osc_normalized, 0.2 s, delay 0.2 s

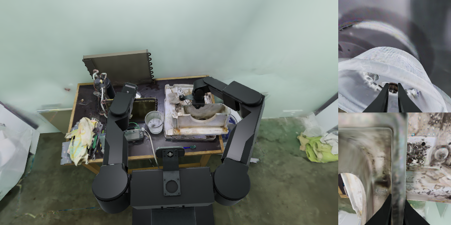R 497 -177 133, -12 -4 -99, 99 -6 -12, 11. L 643 245 18, 27 16 -95, -94 27 -22, 12. Camera -119 -3 1198, 48 0 -88, -4 -100 -2

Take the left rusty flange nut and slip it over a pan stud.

[0.000, 0.002, 0.000, 0.000, 0.000, 0.000, 0.32, 0.010, 0.011, 0.092, 0.022, 0.001, 0.007, 1.00]
